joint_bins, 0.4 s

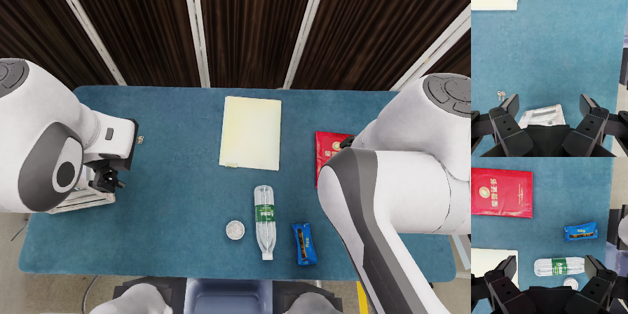R joints 0 -40 1 -153 -1 112 45, 329 -250 306, -2 -2 -100, -100 -1 2, 85. L joints 1 -39 0 -154 -1 117 47, 343 250 300, 3 -1 -100, -100 1 -3, 76. Camera 166 -14 856, 36 1 -93, 5 -100 1

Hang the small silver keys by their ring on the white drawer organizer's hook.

128 128 128 128 128 128 128 255 131 167 134 142 132 153 138 208
